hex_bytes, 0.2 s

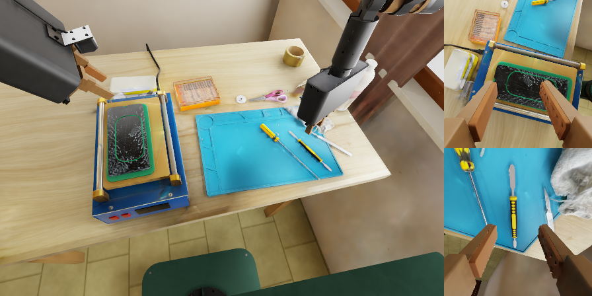R 263 408 310, 11 98 -14, 79 0 61, 35. L -172 253 255, 45 86 23, 47 -1 -88, 35. Base. Head -11 60. Camera 489, 7 86 50, 100 -8 0

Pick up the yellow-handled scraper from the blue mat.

80F7F988A8067F9804826800800800800800800866800800800800800
